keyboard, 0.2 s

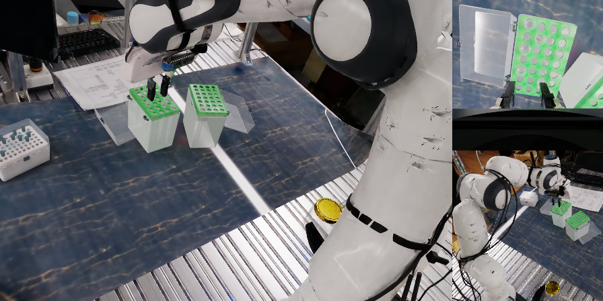R -34 593 764, -1 100 -1, 68 1 73, 30. Camera 774, 16 69 71, 97 -23 0

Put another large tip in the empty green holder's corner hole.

> a4 f2
